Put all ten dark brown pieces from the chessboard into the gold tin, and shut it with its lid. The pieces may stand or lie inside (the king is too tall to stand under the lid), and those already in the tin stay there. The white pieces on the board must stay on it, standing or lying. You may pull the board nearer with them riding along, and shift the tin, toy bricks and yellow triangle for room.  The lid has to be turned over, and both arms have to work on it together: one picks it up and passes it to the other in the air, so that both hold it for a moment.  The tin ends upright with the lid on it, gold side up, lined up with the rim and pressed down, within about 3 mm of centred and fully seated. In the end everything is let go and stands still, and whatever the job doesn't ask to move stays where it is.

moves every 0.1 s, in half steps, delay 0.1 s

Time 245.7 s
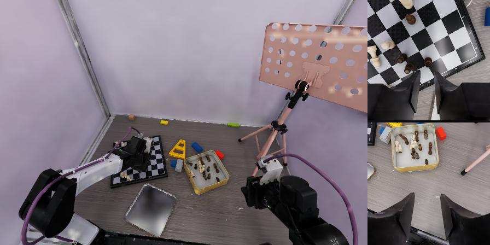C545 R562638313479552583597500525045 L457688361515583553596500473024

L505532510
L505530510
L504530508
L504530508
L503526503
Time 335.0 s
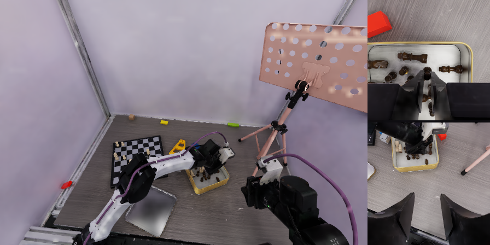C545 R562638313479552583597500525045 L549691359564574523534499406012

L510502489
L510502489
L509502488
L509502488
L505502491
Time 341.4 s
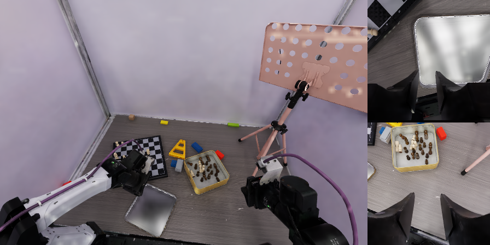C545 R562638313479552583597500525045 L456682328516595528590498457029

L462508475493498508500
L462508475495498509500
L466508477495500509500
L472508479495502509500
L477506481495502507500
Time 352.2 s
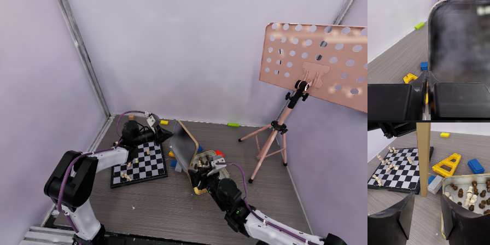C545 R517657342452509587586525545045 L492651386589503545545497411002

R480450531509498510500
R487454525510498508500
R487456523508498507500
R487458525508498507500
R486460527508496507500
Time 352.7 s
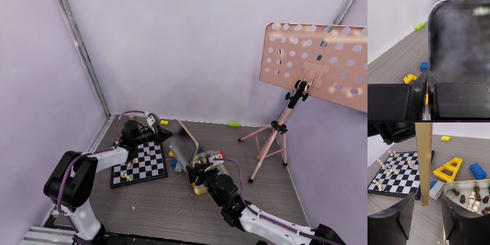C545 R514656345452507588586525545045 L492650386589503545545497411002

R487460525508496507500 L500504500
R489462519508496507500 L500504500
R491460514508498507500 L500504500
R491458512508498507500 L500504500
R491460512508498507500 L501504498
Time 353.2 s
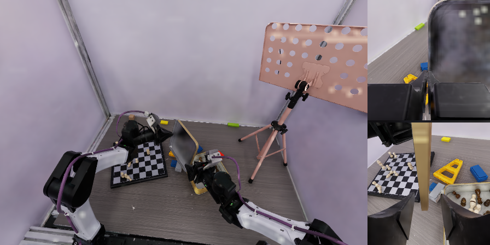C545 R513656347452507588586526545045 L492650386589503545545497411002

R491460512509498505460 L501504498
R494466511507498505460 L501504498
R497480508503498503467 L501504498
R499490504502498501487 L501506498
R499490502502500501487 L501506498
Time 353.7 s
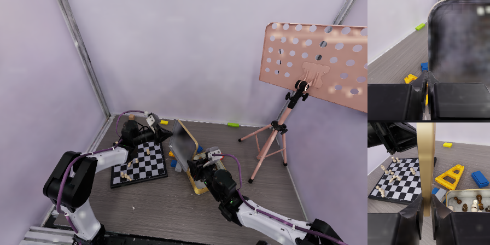C545 R513653348451504587585527546013 L492650386589503545545497411002

R499492502502500501487 L501506498
R500492500 L501506498
R500492500 L501506498
R500492500 L501506498
R500492500 L501506498
R500492500 L503506497
R500492500 L503506499
R500492500 L503506499
R500492500 L500504500
R500492500 L501504498
R500492500 L501504498
R500492500 L501504498
R500492500 L500504500
R500492500
R500492500
R500492500
R500492500
R500492500
R500492500
R500494500
R500494500
R500494500
R500494500
R500494500
R500494500
R500494500
R500494500 L500502500499502502525
R500494500 L500502500499502502525
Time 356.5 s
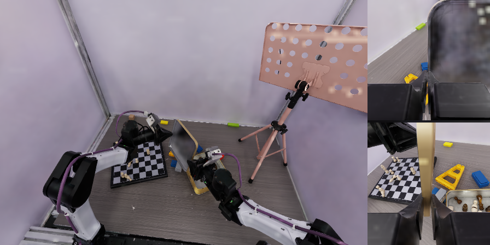C545 R512653348451504587585527546013 L491650386589503546546497411002

R500496500 L500502500499502502521
R499514497 L502494501
R499532497491498495490 L501490503
R497536497491498495490 L501490503
R497534497491498495490 L501490504
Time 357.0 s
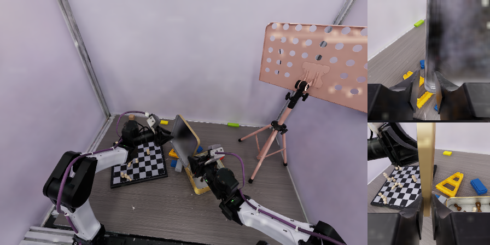C545 R513647349452498588584527546013 L491652386590505544544497410026

R497534497491498495490 L485490494
R497534497491498495490 L467490486
R502532494493498489490 L449490477
R509526493495498483490 L433484469
R519520488500498470490 L449472475506498496500
R529516485506496460490 L473470481508500495500
R538506482512496451490 L491476488508502496500
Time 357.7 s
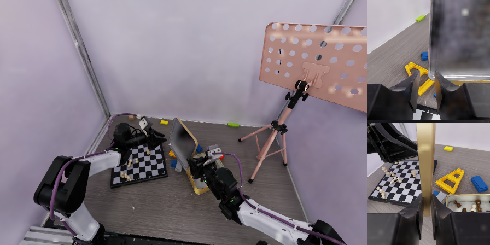C545 R512650348450503586584522549013 L483653382589506545546496411026

R542498479516494446490 L496486492
R546504480515496442490 L496488494
R547508483514496439490 L495486496
R546510485514496439490 L497486497
R545506487516496440490 L496486499
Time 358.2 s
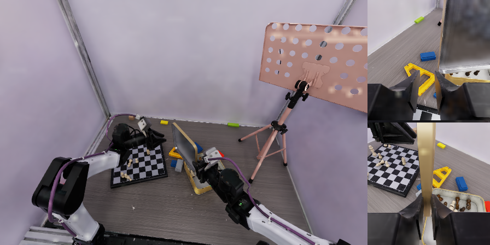C545 R518650344446510584584494554013 L483652381590505544544496410026

R545500487518494440490 L496488501
R543494486518494440490 L497494501
R545494487519494441490
R545492487519494441490
R545498487519494441490
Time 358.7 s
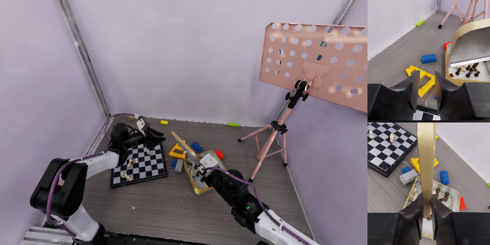C545 R524651341446520582573463557013 L482650381589503545545498411026

R545500487518494440490
R547500487519496441490
R548500486519496441490
R548500486519496441490
R552506487519498441490
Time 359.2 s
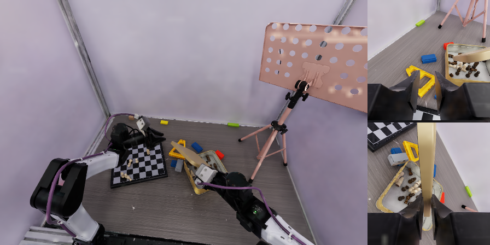C545 R530652338448528581553436556013 L482650381589503545545498411026

R554514486518498439490
R554520486518498439490
R554528481517498436490 L510502495496500505540
R554538481515500435490 L521500490494502511540
R554546479513500435490 L541496481489502524540
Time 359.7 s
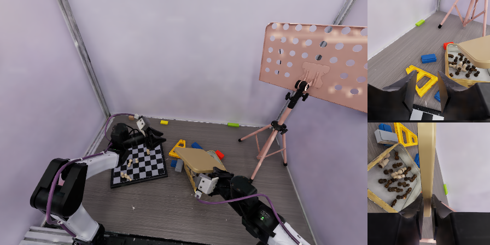C545 R536651336452531582529417548013 L482651381589504545545497411049

R554548479513500435490 L561484473488504534523
R556546482513500436490 L578474467489506543518
R553542483512500438490 L580482463484504550508
R545536487510502448490 L572504460477502556500
R538532488508502456490 L566520458474500561500
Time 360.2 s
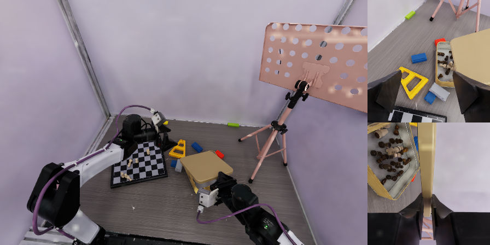C545 R543655333459537583499408540013 L496644376589521539540499409085

R531528492503504469490 L565530458473500562500
R525522494500506477490 L564546459470500566500
R521520495499506485490 L564560459467500567500
R521520495498508487490 L558560457470500566500
R519520494498508489490 L534556466476498553500
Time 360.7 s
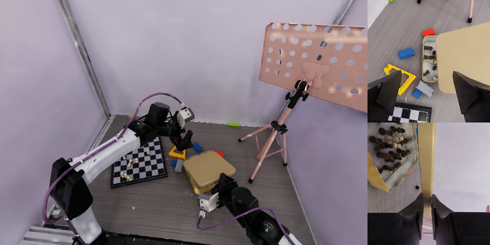C545 R544656332462538584488408536013 L513639369580550532537500407085

R519520494497508490490 L520566473482498544500
R517518495496506492490 L511570483485498535500
R513512498498504495490 L518564492490500528500
R508506501 L525556496492502521500
R504502501 L526544493496504518500
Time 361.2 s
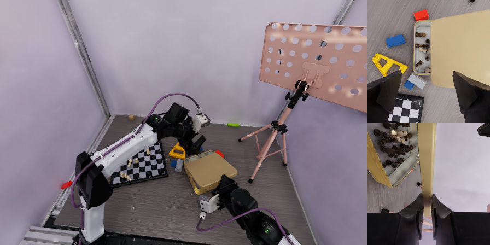C545 R546659331465541585484409537013 L519647365568568527538498407085

L521530495498502512500
L518524498499502508500
L515524499500502506500
L516526502
L518532502
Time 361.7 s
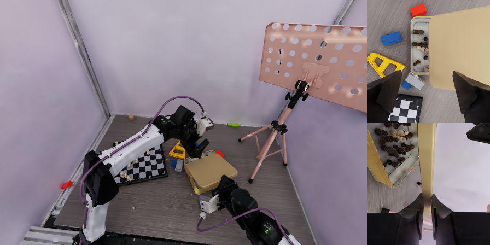C545 R546659331466541585484409538013 L521651365565572525538499407085

L521534501
L518530502
L518526502
L516526502
L515526501
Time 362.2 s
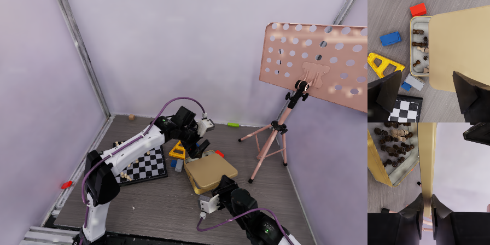C545 R547659331466541585484409538013 L522652365565572525538499407085

L515526501
L515526501
L513524500
L509516499
L504504501
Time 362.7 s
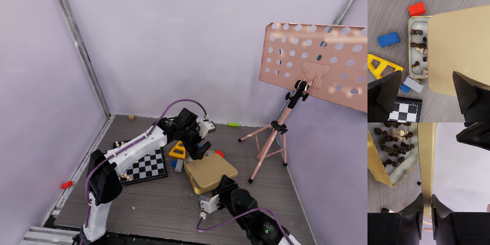C545 R547659331466541585484409538013 L524656365564573524537499407085

L499496502
L499496502
L498496499
L498496499
hold
L498496499
L498496499
L498496499
L498496499
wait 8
R499498515
R496498528500502500490
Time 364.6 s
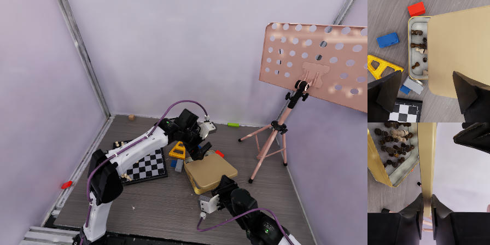C545 R546659331465541584484409538013 L524656365564573524537499407085

R493496555
R485494569501502498490
R483482570
R478466565511496504490
R478456554516496508490
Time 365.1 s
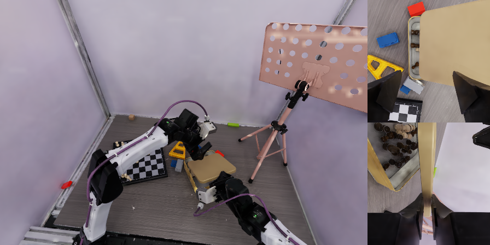C545 R547665340471548583483412545013 L524656365564573524537499407085

R478458547516496508490
R480468542513496505490
R484470537512496502490
R487468529510496502490
R487470523510496502490
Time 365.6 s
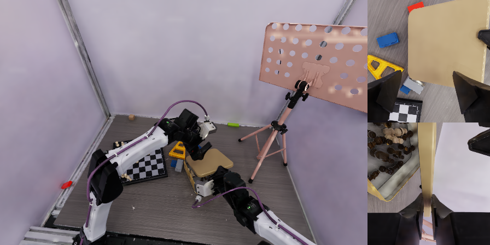C545 R546666347470545584485411542013 L524656365564573524537499407085

R487476517509496503490
R488484515509498503490
R491492512508498501490
R495494509
R496498505
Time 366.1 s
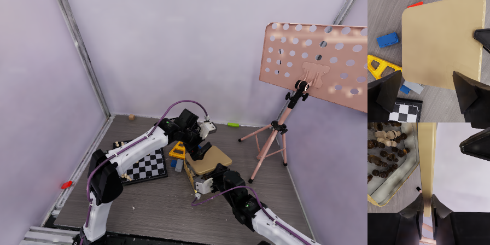C545 R545664349469541586486409539013 L524656365564573524537499407085

hold
R498504499
R498506499
R498506499
R498508499
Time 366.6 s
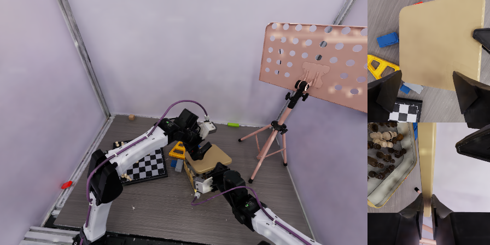C545 R545663349468540586487408538013 L524656365564573524537499407085

R499506497
R499504497
hold
hold
hold
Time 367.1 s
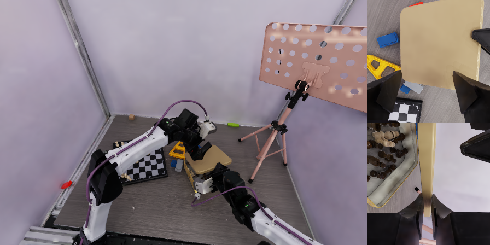C545 R545664349469541586485409538013 L524656365564573524537499407085

R498512499500500500506
R499524497
R497536497
R495540496
R493534495
R494530493
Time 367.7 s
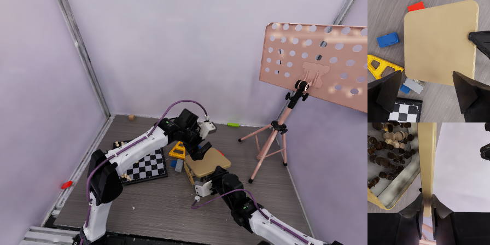C545 R545670348469542585485409539013 L524656365564573524537499407085

R500536487
R504534484
R506528485
R506532483
R506536483492502497500
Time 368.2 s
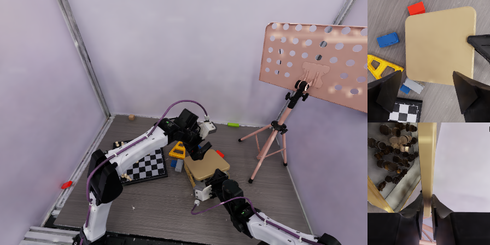C545 R544674347467538587486407535013 L524656365564573524537499407085

R507540481492502497500
R506540483491502497500
R507544481489502496500
R507546481487502495500
R508550477487502495500
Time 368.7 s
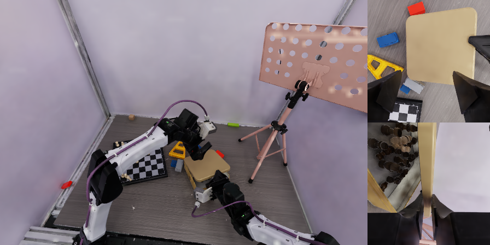C545 R545675346467535588487406532014 L524656365564573524537499407085

R508552477485502494500
R508550479485502494500
R509548482483502494500
R509548482483502494500
R508546484483502494500
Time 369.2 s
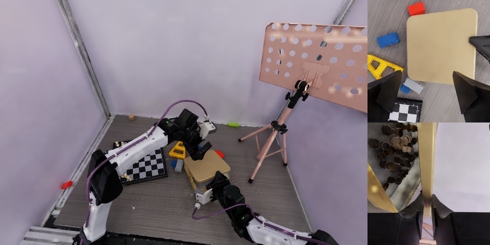C545 R545676345466533588488406531014 L524656365564573524537499407085

R508546484483502494500
R508546484482502491500
R506546483482502491500
R508544484483502494500
R507542486483500494500
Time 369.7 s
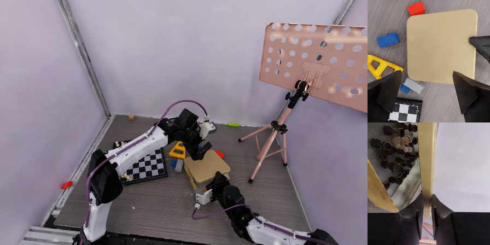C545 R545676345467533588488406531014 L524656365564573524537499407085

R507536488485500494506
R506528489487500495500
R505524491489500496500
R502514494494500498506
R501508496
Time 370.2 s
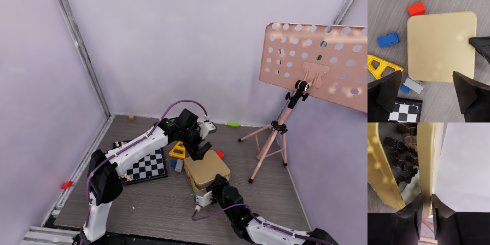C545 R546680344468539586486408536017 L524656365564573524537499407085

hold
R499498502502500501506
R499494504
R499494504
R497490503
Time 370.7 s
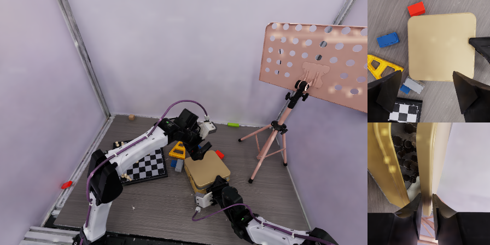C545 R546682343469542585485409539018 L524656365564573524537499407085

R497490503
R497490503
R499490504
R499490504
R497490503
R497490503
R497490503 L502512513500500500460
R499490504 L502522524500500500460
R499490504504498501514 L505542544500500500460
R499490504 L511562562500502500460
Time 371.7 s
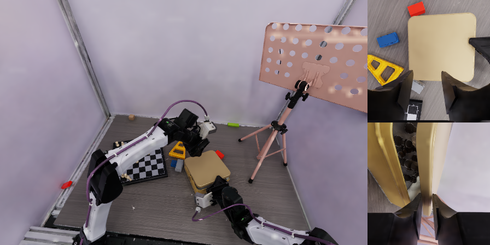C545 R546683343469542585485409539019 L524656365564573524536499407045

R496488505 L514572573500502500460
R498480499506500502493 L515586580500502500472
R503480492506500502495 L516586578500502500495
R506480485506500502493 L519578577
R508476471506500502525 L519582575501504496500
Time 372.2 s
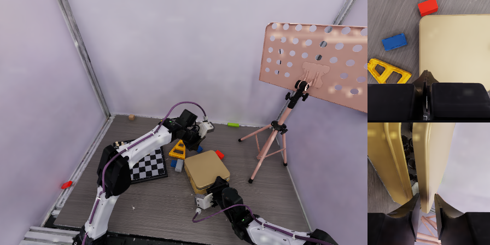C545 R547684342469543584484410541025 L524665375562574524538499407000

R514476461504500501525 L516590572
R514480469504500501519 L513574552
R517464472 L512574536
R518458475496504494500 L513570522501504496500
R515462478494504493500 L513558517504504495500
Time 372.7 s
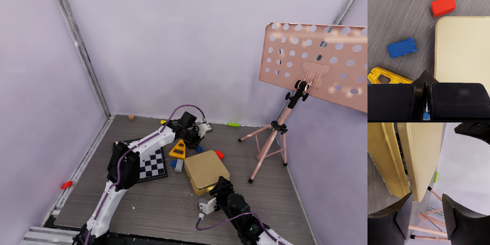C545 R548678335466539585487408537050 L525677385562574525538499407000

R512438485 L507570509
R510442491 L505570504
R512446490498504495500 L508564503
R510450489 L508558503
R509454493 L508552503
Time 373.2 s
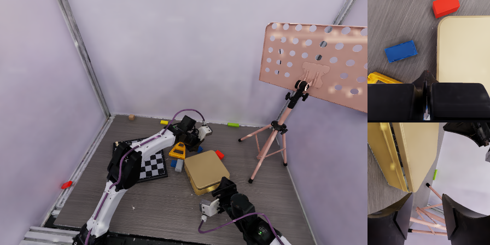C545 R549671332466542584485409539050 L526683385564573526537500407000

R508454496 L508546496
R507456498 L508544490
R506452500506504502500 L507544486
R504450499508504503500 L507538488
R504456501508504503500 L509530486
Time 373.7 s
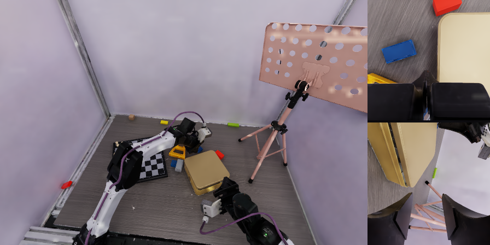C545 R550668330467544584484410541050 L526686385564573526537500407000

R503460503508504503500 L513524483
R502460505509504503500 L513520481
R502458507509504503500 L512514485
R502458507509504503500 L512508491
R502458507509504503500 L508504495
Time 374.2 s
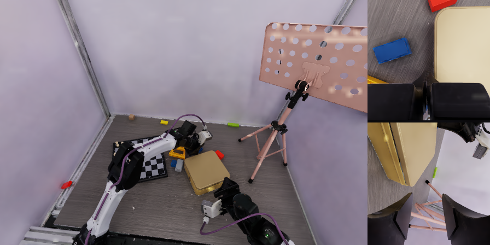C545 R550667329467544584484410541050 L526689383563574524536500407000

R502462507509502503500 L508504496
R501478504506502502500 L508506496
R501492503 L506504496
L506502496
L501502496
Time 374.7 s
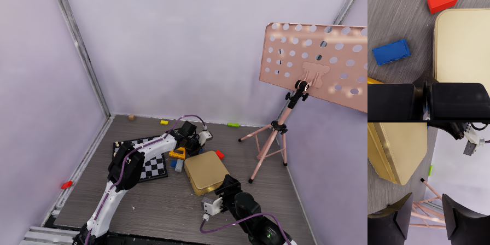C545 R551663330468540586486408538050 L527689383564573525536500407000

hold
hold
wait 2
L499482502
L498464506
L497432501
